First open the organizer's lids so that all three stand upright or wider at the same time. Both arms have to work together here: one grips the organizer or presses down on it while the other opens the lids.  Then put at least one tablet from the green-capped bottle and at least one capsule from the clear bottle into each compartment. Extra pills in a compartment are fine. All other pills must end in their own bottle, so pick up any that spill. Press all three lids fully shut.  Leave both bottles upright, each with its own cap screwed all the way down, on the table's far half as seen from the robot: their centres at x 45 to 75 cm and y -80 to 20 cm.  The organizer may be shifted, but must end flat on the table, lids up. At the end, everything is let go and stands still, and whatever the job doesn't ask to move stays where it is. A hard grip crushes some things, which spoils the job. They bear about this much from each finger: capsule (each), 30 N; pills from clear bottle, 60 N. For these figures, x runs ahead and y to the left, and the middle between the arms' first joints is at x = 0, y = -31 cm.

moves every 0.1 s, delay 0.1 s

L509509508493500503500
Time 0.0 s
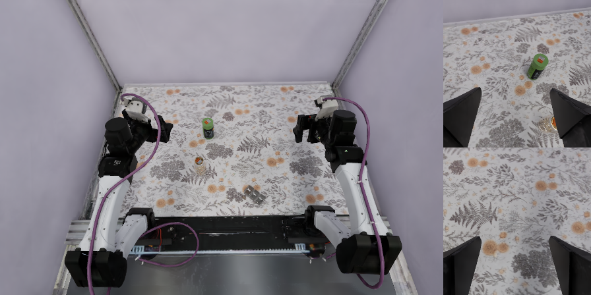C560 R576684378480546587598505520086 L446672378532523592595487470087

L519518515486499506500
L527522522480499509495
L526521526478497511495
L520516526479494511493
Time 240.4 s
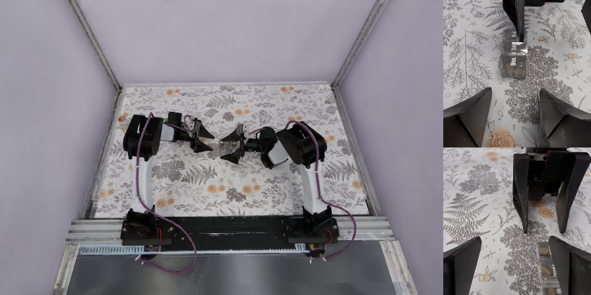C560 R499726381400503507507500600086 L491737395599510493493499400061

R501502499
L500503499
L500503499
L500503499
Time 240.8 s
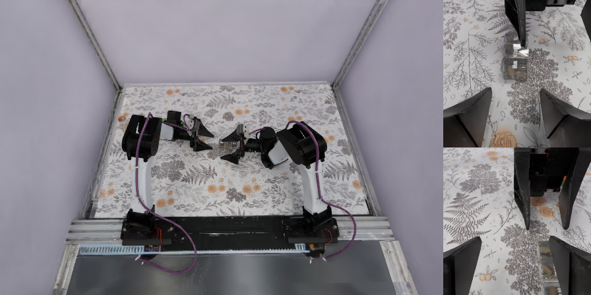C560 R499726381400504507507501600086 L490736395599510494493501400061

L500503499
L500503499
L500503499
L500502499
L500502499
L500502499
R514499504 L500499499
R529498507 L500495499
R533497508 L499494499
R538493508 L499491499
R533491503502496502500 L499487500
R530492500502495502500 L499485501
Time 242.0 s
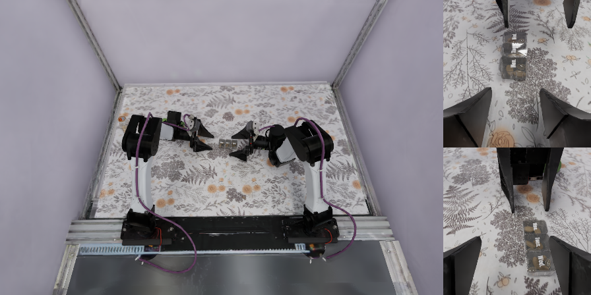C560 R510726385401504512512503599086 L490736395599510493493499400061

R520494497502495501500 L499485502
R517495497502495501500 L499485503502500499506
R514494496503495501500 L499487503502500499506
R514494497503496501500 L499487503502500499505
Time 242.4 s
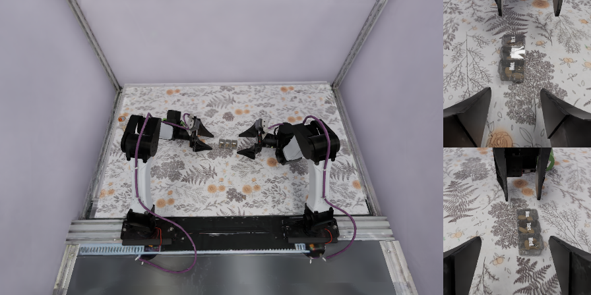C560 R517725387401503511511503599086 L490734394599510493493498400065

R514494499503497501500 L499486503
R512494499503497501500 L499486503
R510493498503497500500 L500486503
R509494498503497500500 L500486503
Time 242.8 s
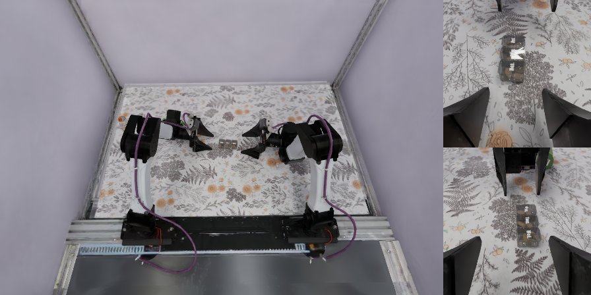C560 R521725387401502510510503599086 L490734394599511493493498400067

R509494499502497500500 L500486503
R509496499502497500500 L499486503
R506498498501497500500 L500487503
R504498498502497500500 L500488503
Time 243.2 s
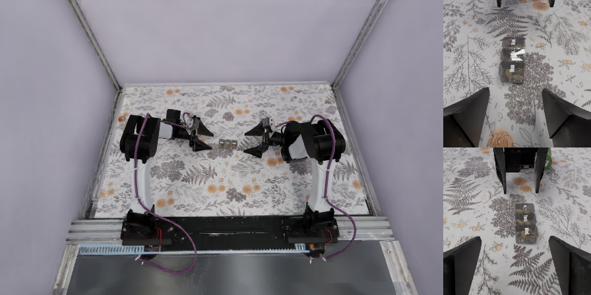C560 R524724387400502510510503600086 L490733394599511493493498400067

R501498498502497500500 L500489503
R501498499 L500489503
R501498499 L500490503
R501498500 L500492503
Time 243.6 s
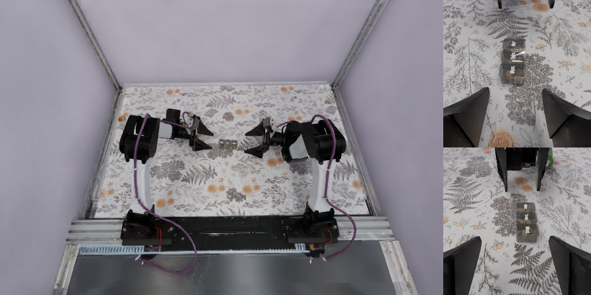C560 R524724387400502508509503600086 L490731395599510493494500400067

L500496502
L500498501
R500498501
R500498502
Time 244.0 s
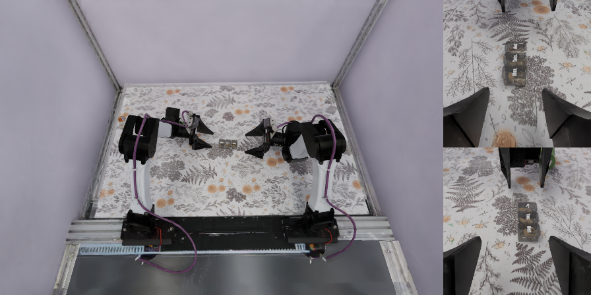C560 R525724386400502507507502600086 L490730395599510494494501400067

R500498502
R500498502
R500498502
R499498502 L496489502501501506500
R499498502 L492478504502501512500
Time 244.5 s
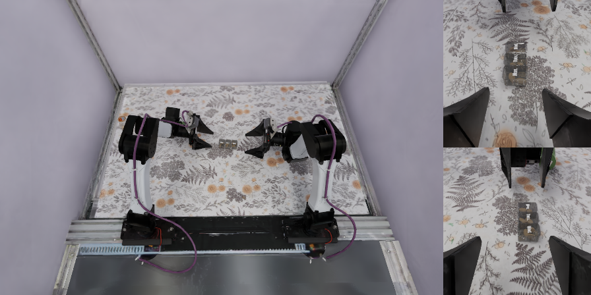C560 R525724386400502507507501600086 L490730395599510494494500400067

R500499502 L486474506504501519505
L480482500502501525505
L475496495500501530505
L471506494498502532500
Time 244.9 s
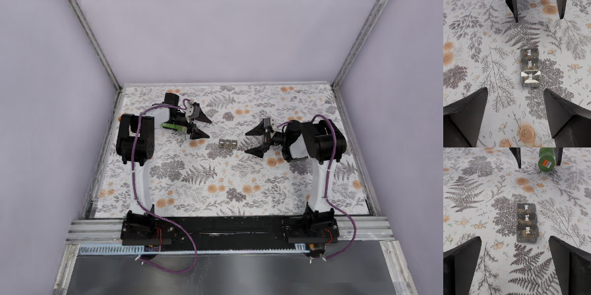C560 R525723387400502507507501600086 L487718402597523495493508401072

L469511494498502533500
L467512497498502533500
L466515498498502534500
L466518500498503534500
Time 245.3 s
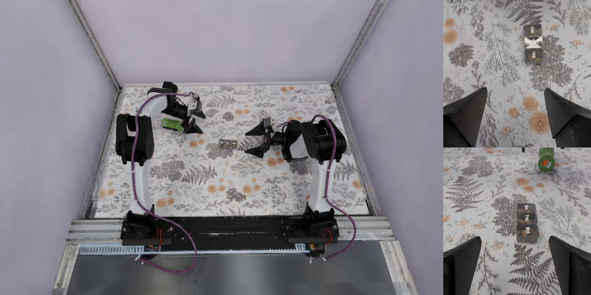C560 R525723387400502507507501600086 L481714404588548496490510401073

L466522501498503534506
L466526501497503534506
L466531500496503535506
L466530501496503535500
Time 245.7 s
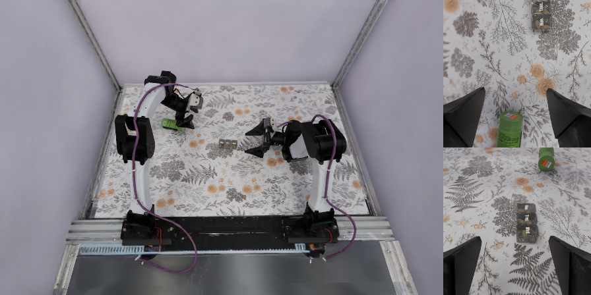C560 R525723387400502507507501600086 L472712409572570500488512402078

L466528502497503535500
L467527502497504534500
L466527503497503534500
L465527505498503535500
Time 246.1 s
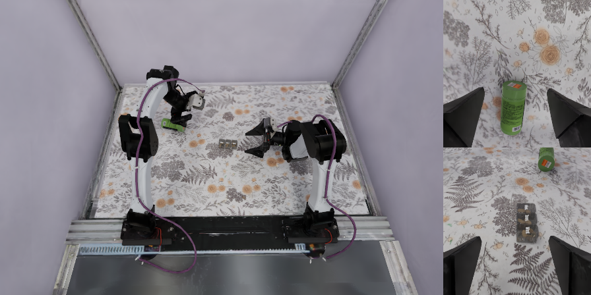C560 R525723387400502507507501600086 L463713412550586501484511402080

L465528505498503535500
L466528505498503535500
L466528506498503530500
L467527506498502525500
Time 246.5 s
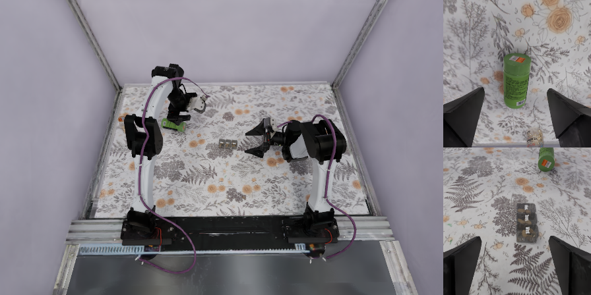C560 R525723387400502507507501600086 L455716415526597503481509402080

L469526505497502520500
L475523505497502517500
L481521504497502513500
L483522502497502510500
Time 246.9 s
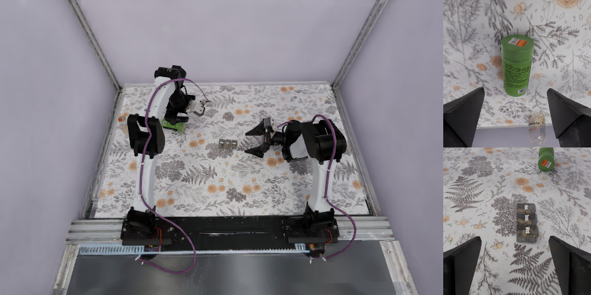C560 R525723387400502507507501600086 L450719417512599504479506402080

L485523500496502508500
L485524501496502507500
L486527500495502506500
L486529500495502506500
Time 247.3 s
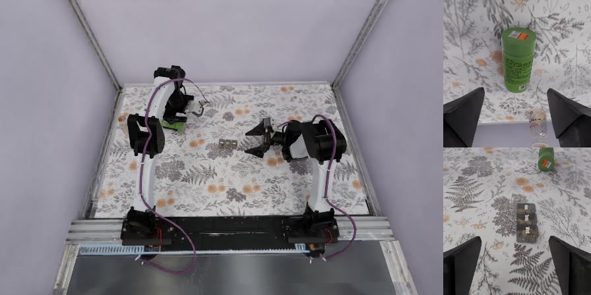C560 R525723387400502507507501600086 L448719418509599504479506403080

L487531500495502506500
L489530500495502506500
L491529499495501506500
L493527499496501506500
